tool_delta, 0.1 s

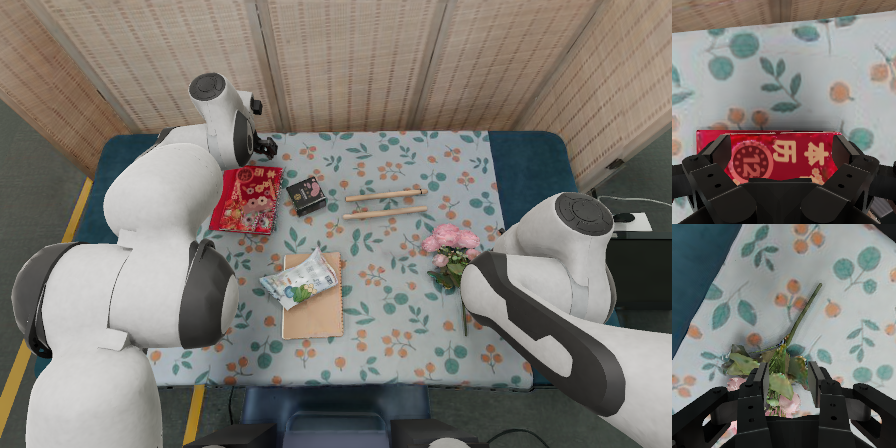R 305 725 192, -1 100 0, -85 0 -53, 34. L -237 804 570, 3 98 22, 99 0 -11, 85. Camera 878, -1 91 41, 100 1 0

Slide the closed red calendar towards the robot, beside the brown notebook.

R500500500500500500501 L515497536500504500501
